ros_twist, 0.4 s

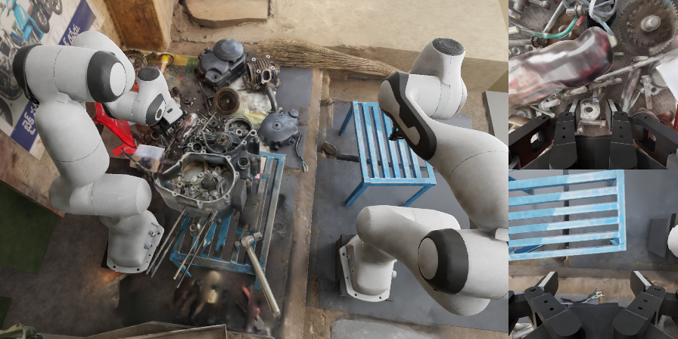R 333 -391 318, 0 1 -100, -100 -1 0, 85. L 406 371 27, 0 0 -100, -80 60 0, 31. Camera -282 -17 1219, 42 3 -91, 11 -99 2

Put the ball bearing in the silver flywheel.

right_twist: {linear: {x: 0.000, y: 0.000, z: 0.000}, angular: {x: 0.00, y: 0.00, z: 0.00}}
right_gripper: {position: 0.085}
left_twist: {linear: {x: 0.000, y: 0.001, z: 0.001}, angular: {x: 0.00, y: 0.00, z: 0.00}}
left_gripper: {position: 0.032}
